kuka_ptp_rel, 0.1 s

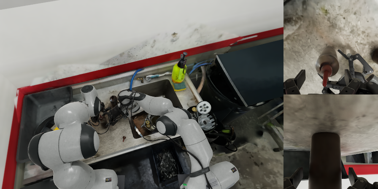R joints 23 68 23 -70 59 122 52, 458 345 72, -46 80 -38, -87 -49 0, 90. L joints 4 0 3 -144 0 143 -64, 457 349 163, 0 1 -100, 94 -34 0, 80. Camera -93 42 1256, 56 0 -83, -2 -100 -1

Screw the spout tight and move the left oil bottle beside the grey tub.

R: GRIP(89.3)
L: PTP_REL {A1 0.24, A2 0.01, A3 -0.26, A4 0.01, A5 -0.06, A6 0.00, A7 0.05}
L: GRIP(80.7)
